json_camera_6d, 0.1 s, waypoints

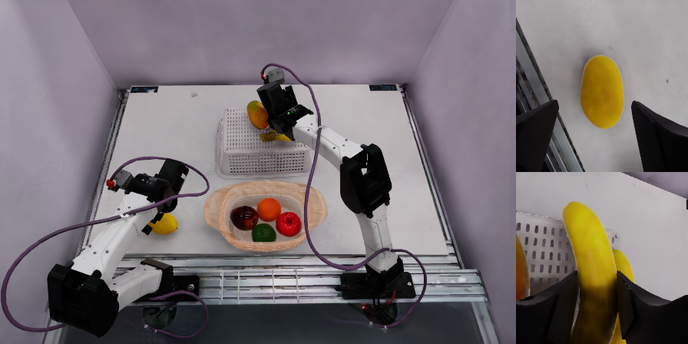R 99 -203 1035, 16 -49 85, 91 -25 -32, 37. L -311 112 904, -63 13 76, 39 -80 46, 80. Camera 959, -2 -50 -86
{"right": {"position": [0.099, -0.203, 1.035], "rotation": [-0.370, -0.834, -0.410, 0.914, -0.250, -0.319], "gripper": 0.037}, "left": {"position": [-0.311, 0.112, 0.904], "rotation": [-0.668, -0.591, -0.452, 0.393, -0.797, 0.459], "gripper": 0.080}}

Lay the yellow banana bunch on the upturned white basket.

{"right": {"position": [0.098, -0.206, 1.030], "rotation": [-0.330, -0.818, -0.471, 0.931, -0.201, -0.303], "gripper": 0.000}, "left": {"position": [-0.312, 0.112, 0.903], "rotation": [-0.673, -0.587, -0.451, 0.386, -0.798, 0.462], "gripper": 0.080}}
